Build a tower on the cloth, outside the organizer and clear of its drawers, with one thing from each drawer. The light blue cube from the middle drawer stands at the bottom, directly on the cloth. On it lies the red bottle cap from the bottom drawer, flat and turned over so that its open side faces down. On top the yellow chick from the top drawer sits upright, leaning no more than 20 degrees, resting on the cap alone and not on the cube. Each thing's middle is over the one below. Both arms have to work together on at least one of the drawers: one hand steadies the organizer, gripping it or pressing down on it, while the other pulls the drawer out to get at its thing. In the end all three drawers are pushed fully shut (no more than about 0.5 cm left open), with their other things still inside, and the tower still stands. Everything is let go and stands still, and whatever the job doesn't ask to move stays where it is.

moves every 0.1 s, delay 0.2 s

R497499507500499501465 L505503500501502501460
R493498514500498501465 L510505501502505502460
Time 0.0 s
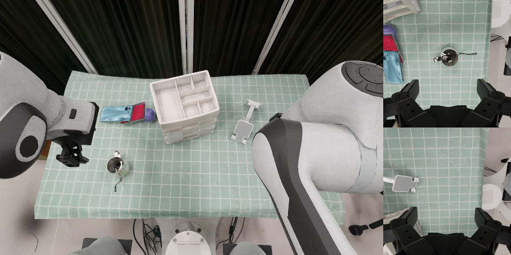C568 R560639292497600498493498400085e553553175 L434640297501600498497498400085e429553181

R487496527500497502468 L519510501503509504460
R480496538499495504483 L527516501504513506460
R476498543498494505500 L528519500504514506475
R474499548497494505500 L529522499504516507484
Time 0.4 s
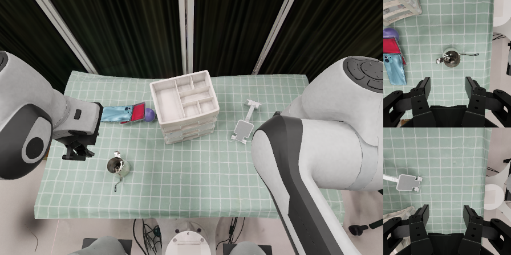C568 R559637295497600500494500400051e554552177 L437641299500600500493500400047e428553181

R474500550497493505500 L527522499505516508500
R474500552497493505500 L527522500505517508500
R480501540497494504500 L519518500503513507500
R479500540497494504500 L519519501503513507500
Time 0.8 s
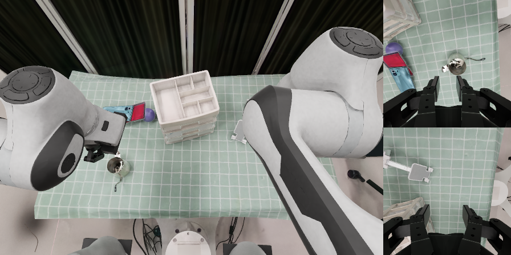C568 R553635306494600500499500400050e555548188 L447645299495600506479505402027e428553181

R478499541498494505500 L520520503503514507500
R475497545498494506500 L524523504504516508500
R479498536498495505500 L519520502502513507500
R479499538498494504500 L521521502502513507500
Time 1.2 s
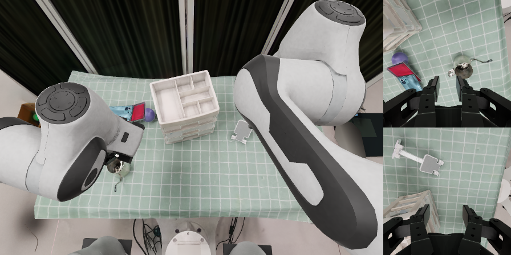C568 R548634318490600499504499400050e556545201 L454648299490599512467508406027e428552181

R477499539497494505500 L522521503503513507500
R474498543497493505500 L526523504504515508500
R479499534497494504500 L521521502503512506500
R478500536497494504500 L522522501503512506500
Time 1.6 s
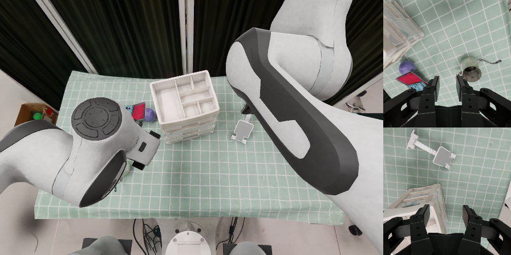C568 R543632328487599499508500400050e555545211 L461652300487597518455510411027e429551184

R477500538497494505500 L523522502503512507500
R474498542497493506500 L527524503504514508500
R479499534496494505500 L522521501503510506500
R478500536496494505500 L523523501503510506500
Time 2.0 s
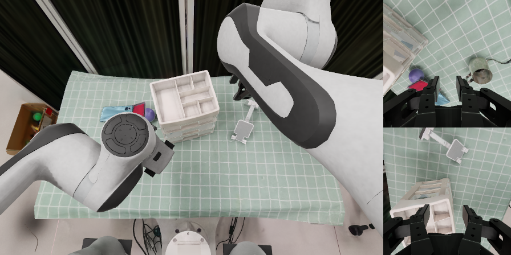C568 R537631339484599499512501401050e554546222 L468656301484596524442511419027e431550187

R477501538497494505500 L524523502503511506500
R474501543497493505500 L527525503504512507500
R478502534497494504500 L522522503503509505500
R476505535497494505500 L523523504503510505500
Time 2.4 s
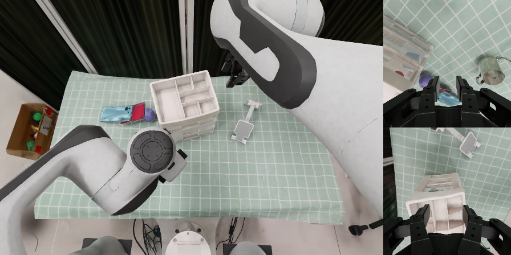C568 R532630349481598498516501401050e553548232 L476660302482593531432511428027e434549192

R475508537497493505500 L524523507503511506500
R472510540497493506500 L527524509504512506500
R471520538497493505500 L532528509504514507500
R470530534497493505500 L536530510504515507500
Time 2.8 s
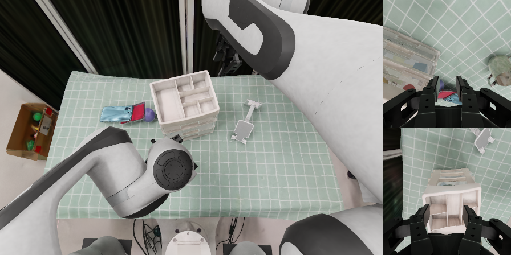C568 R527631359478598496521501402050e552552243 L482665302480590538423510438027e437547197

R473533527497494504500 L534529509503514506500
R476538518498496504500 L537532510502515505500
R479539512499497503500 L539533511502516506500
R484532507500498503500 L534529509501513504500
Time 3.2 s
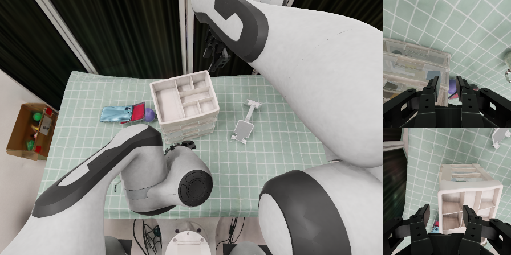C568 R520638367476597493525500403050e550558253 L491671304479585548413506452027e443547206

R487527503500498502500 L535532512500510503500
R489524500 L535533516500509503500
R490521499 L532532517500507502500
R491518498 L528533521498504501500
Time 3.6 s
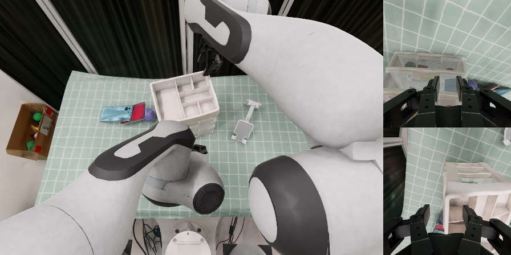C568 R516647370475597492526499404050e549561258 L500678306482581556406502467027e446547221

R492515498 L522531523
R493512499 L517527524498500499500
R493510499 L513523521
R494508499 L508518518
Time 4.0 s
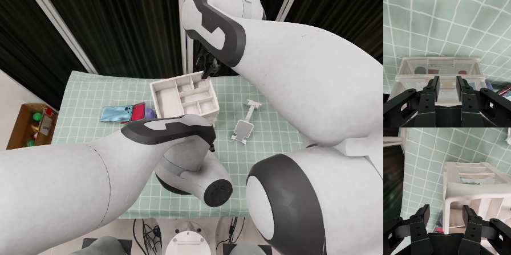C568 R515651369476597492527499404050e548561259 L506685312483580557404500472027e444550241

R494508499 L505514515
R494507500 L503510513
R494507500 L502508512
R494506500 L502507511
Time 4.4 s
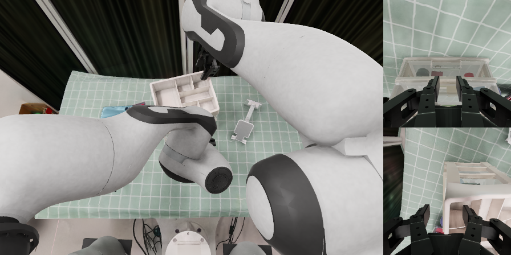C568 R515652369476597492527499404050e548561259 L508688317484582556404500472027e443554250

R494506500 L502507509
R495506500 L502507509
R497505500 L501507509
R499502500 L502507507
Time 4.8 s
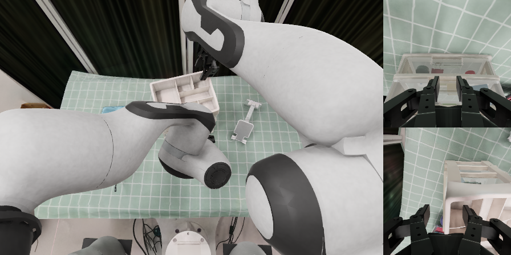C568 R514653369475596492527500404050e548562259 L507689320484581556404501472027e443555252

L502508505
L503508503
L503508502
L503507502
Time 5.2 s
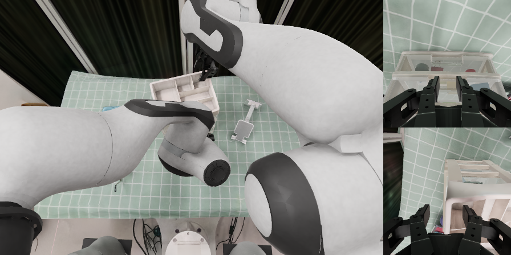C568 R513654369474596492528500404050e548562260 L507689321484581556404501471027e442555253

L503507503
L503507502
L502505502
L502503501
hold
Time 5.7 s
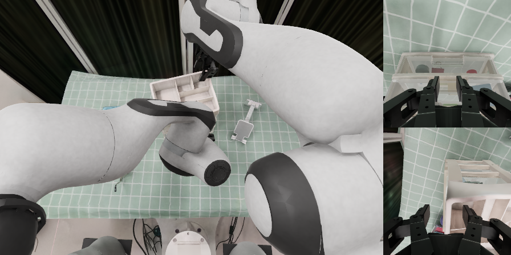C568 R513654369474596492528500404050e548562260 L508690322484581556404500472027e442556254

hold
L499497500
L499498499
L499498499
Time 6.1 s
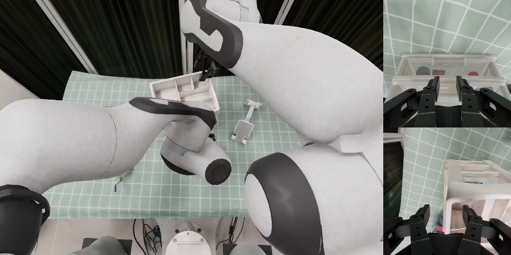C568 R513654369474596492528500404050e548562260 L508691322484582556404500472027e442557256

L499498499
L498498499
L498498500
L498498500
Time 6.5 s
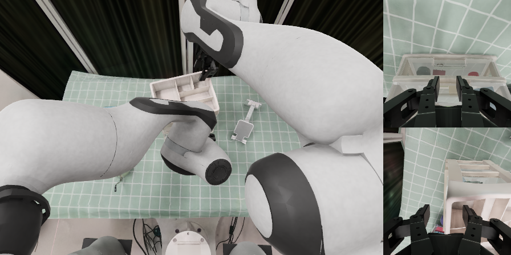C568 R513653369474596492528500404050e548562259 L508691322484581556404501472027e443557256

L498498500
L498498500
L498498500
L498498500
L498498500
L498498499
L498499499
L498500498
L499501498
L499501498
